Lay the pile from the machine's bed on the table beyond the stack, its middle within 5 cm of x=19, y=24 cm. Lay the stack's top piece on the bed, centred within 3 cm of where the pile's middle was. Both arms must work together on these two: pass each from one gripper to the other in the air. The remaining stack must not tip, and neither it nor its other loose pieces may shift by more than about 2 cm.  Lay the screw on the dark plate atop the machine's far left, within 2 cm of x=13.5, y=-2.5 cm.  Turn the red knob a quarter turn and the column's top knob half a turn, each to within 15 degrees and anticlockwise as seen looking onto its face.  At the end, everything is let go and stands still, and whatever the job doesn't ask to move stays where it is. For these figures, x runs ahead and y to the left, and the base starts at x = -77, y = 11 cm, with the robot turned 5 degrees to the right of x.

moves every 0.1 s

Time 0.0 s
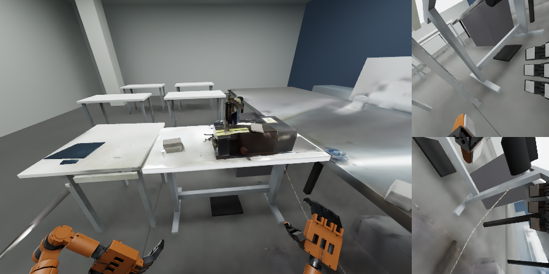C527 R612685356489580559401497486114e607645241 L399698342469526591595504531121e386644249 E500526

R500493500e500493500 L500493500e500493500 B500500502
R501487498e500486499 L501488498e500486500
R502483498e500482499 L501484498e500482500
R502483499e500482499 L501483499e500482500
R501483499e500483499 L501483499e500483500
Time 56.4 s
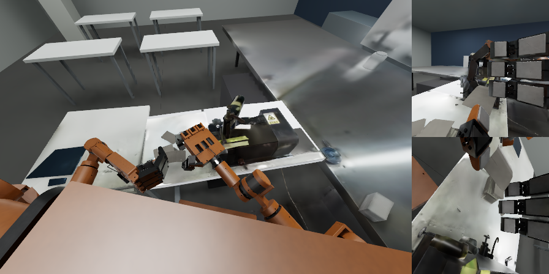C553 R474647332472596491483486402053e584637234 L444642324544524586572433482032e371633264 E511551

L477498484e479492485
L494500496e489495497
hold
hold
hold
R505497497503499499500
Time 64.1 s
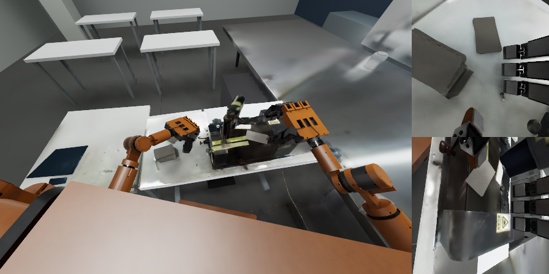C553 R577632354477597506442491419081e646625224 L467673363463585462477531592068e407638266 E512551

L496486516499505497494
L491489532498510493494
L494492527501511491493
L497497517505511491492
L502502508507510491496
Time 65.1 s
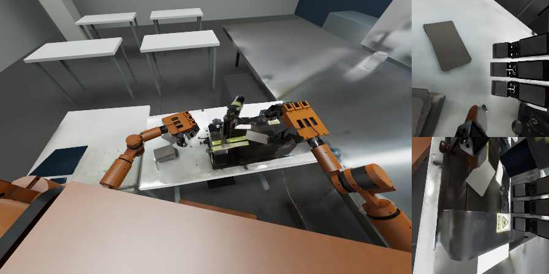C553 R577632354477597506442491419081e646625224 L468675375478597492516511598040e394636275 E512551

L511511500504506491500
L508508501502504494500
L505504500500502497500
hold
hold
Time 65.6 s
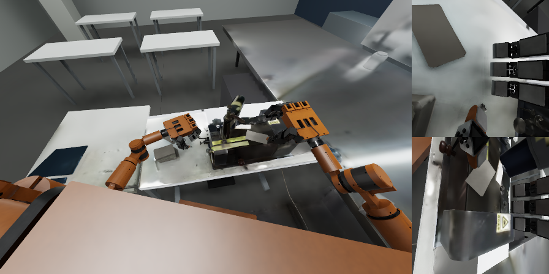C553 R577632354477597506442491419081e646625224 L471678375485599495522508597041e399637274 E512551

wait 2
L503499499501497499500
L506499497501494499500
L510501494500488498500
L513501493501485498500
L510501494500488498500
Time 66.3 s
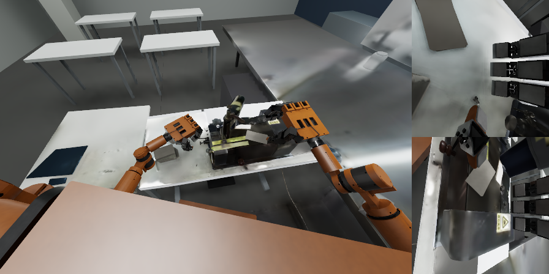C553 R577632354477597506442491419081e646625224 L476678373489599494505506600040e406639264 E512551

L508500494499492498500
L503500498500496500500
hold
hold
hold
L497505500
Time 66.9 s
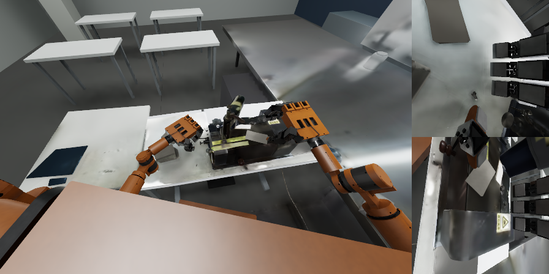C553 R577632354477597506442491419081e646625224 L477678373490599494499506600040e410639260 E512551

L494510500
L496510500500500499496
L499510500
L500506500
L500503500
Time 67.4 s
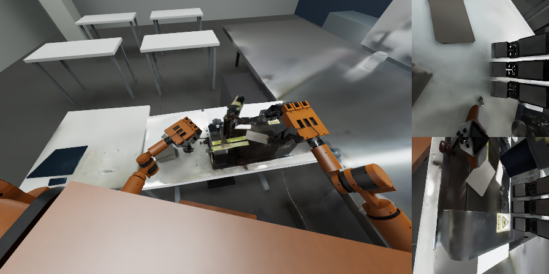C553 R577632354477597506442491419081e646625224 L475682373490599495499505600036e411639260 E512551

hold
hold
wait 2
L501500499
hold
L500502499500500500493
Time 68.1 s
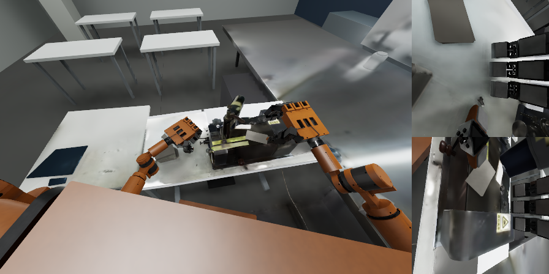C553 R577632354477597506442491419081e646625224 L475683373490599495499505600031e412639260 E512551

L500503500500500500493
L501504500499500500495
L501505500500500500493
L500505500500500500496
L500503500500500500493
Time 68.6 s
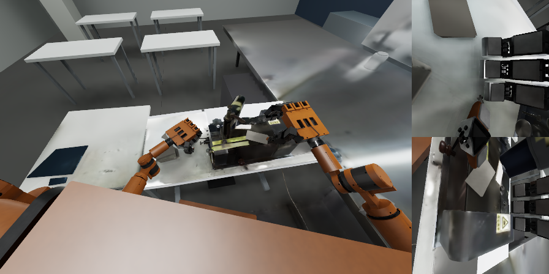C553 R577632354477597506442491419081e646625224 L476685372491599494500506600013e413639260 E512551

hold
hold
L499499500
L499497501
L500493501
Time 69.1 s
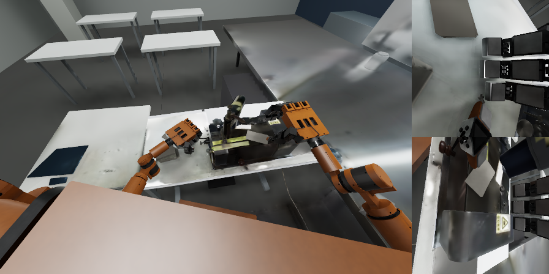C553 R577632354477597506442491419081e646625224 L476685372491599494500506600013e412639260 E512551

L500488500
L498482500
L497478500
L496478500
L496479500
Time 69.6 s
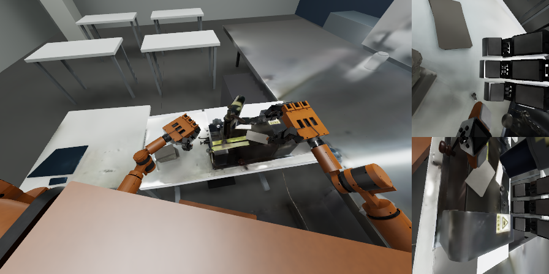C553 R577632354477597506442491419081e646625224 L475676372491599494499506600013e408639259 E512551

L498488500
L499497500
hold
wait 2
L500503499500500500517
L501507499500500500517
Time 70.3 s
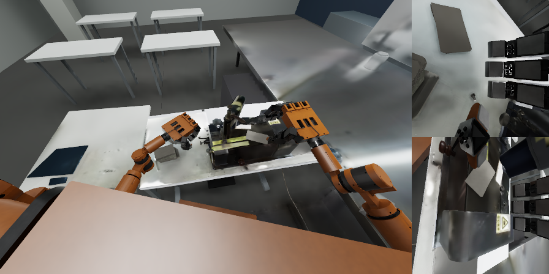C553 R577632354477597506442491419081e646625224 L474673372490599494499505600027e406639259 E512551

L500512498500500500512
L499516498500500500509
L498515498
L498513497
L499509498
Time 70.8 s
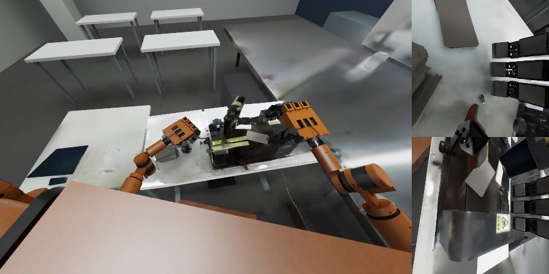C553 R577632354477597506442491419081e646625224 L473681371489599495499505600038e409639258 E512551

L500506499
L500503500
hold
hold
hold
L500500497
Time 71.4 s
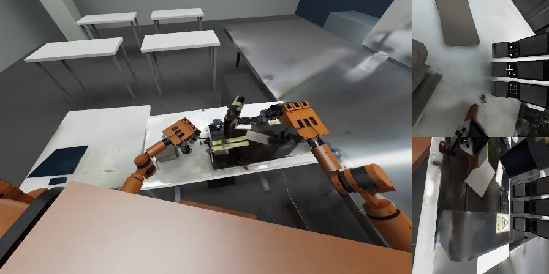C553 R577632354477597506442491419081e646625224 L473682371490599495499505600038e409639258 E512551

L499500495
L497500494
L495500494
L494500494
L494500494
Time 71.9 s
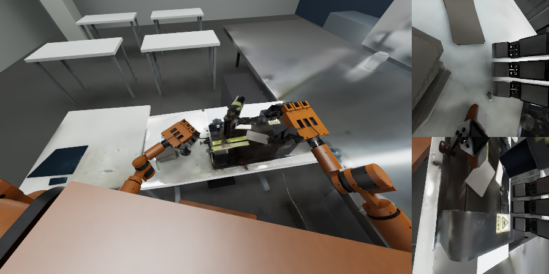C553 R577632354477597506442491419081e646625224 L471682368490599495499505600038e408639255 E512551

L494500494
L495500495
L497500497
hold
L502500503
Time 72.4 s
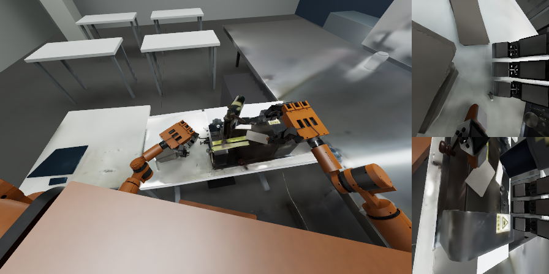C553 R577632354477597506442491419081e646625224 L470682367490599494499506600038e407639253 E512551

L504499506
L505499508
L506501509
L504500505
L501499502
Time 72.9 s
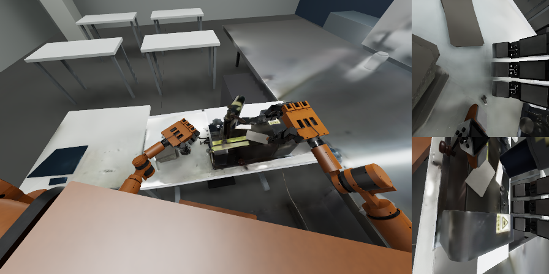C553 R577632354477597506442491419081e646625224 L471682370490599495499505600038e408639257 E512551

hold
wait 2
L502500504502503500500
L505500509505506499500
L503501506504504499495
L501502502501501500495
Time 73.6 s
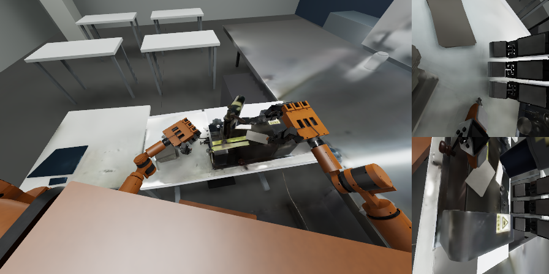C553 R577632354477597506442491419081e646625224 L473683372490600500505501600031e409639260 E512551

L500503501500500500496
L500503501500500500494
hold
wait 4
L500501499
L500503499
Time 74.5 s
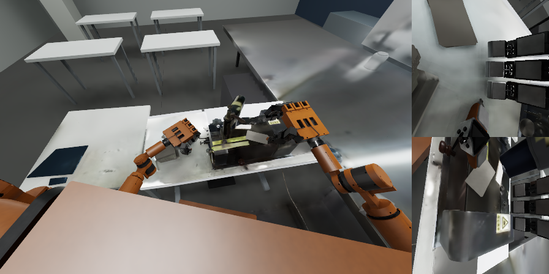C553 R577632354477597506442491419081e646625224 L473684372491600500505501600026e409639261 E512551

L500504500500500500493
L500504500500500500493
L500502500
hold
hold
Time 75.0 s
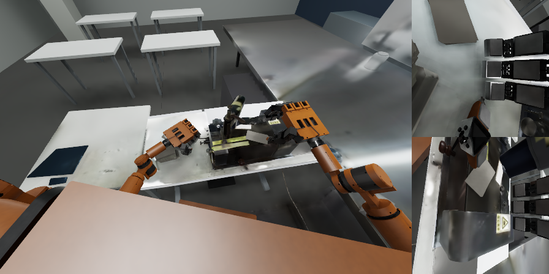C553 R577632354477597506442491419081e646625224 L473684372491600500505501600018e410639261 E512551

hold
hold
L499501500
hold
hold
L500499500
L500498500
L500496500
L500496500
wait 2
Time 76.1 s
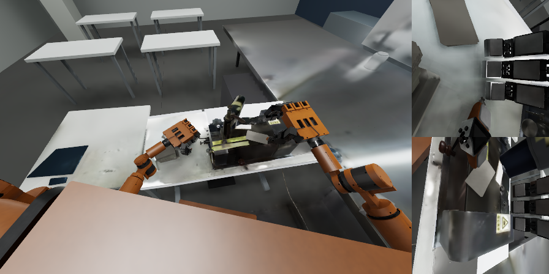C553 R577632354477597506442491419081e646625224 L473684372490600500505501600018e409639260 E512551

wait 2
L500497500
L500494500
L499493500
L499493500
L499493500
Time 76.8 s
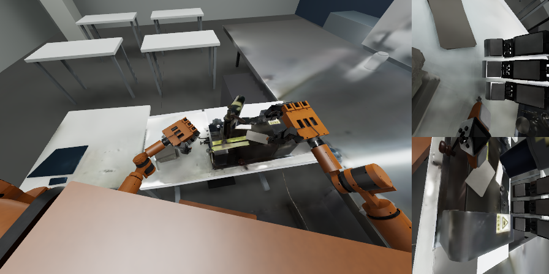C553 R577632354477597506442491419081e646625224 L473681372490600500505501600018e408639260 E512551

L498494500
L499497500
hold
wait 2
L500501500500500500510
L501502500500500500510
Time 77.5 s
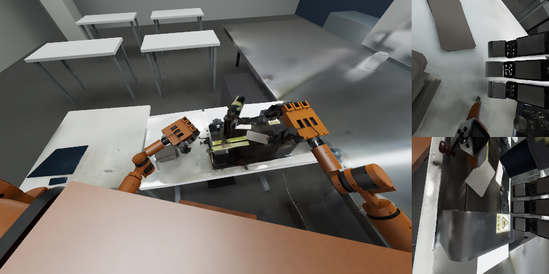C553 R577632354477597506442491419081e646625224 L472680372490600500505501600026e408639260 E512551

L502505500
L501509501
L501508500
L501505500
L500503500
